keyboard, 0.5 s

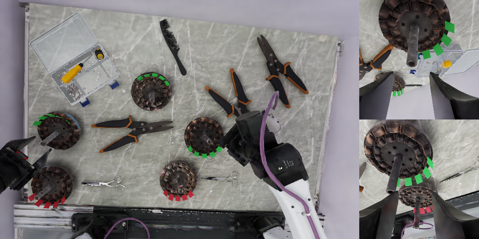R 199 647 -153, -3 100 2, 74 3 -67, 46. L -356 647 -148, 5 98 21, -69 -12 72, 50. Camera 804, 8 99 -11, 100 -8 0

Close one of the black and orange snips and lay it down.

R> d88 f39 w22 i10 q44 l1 z18
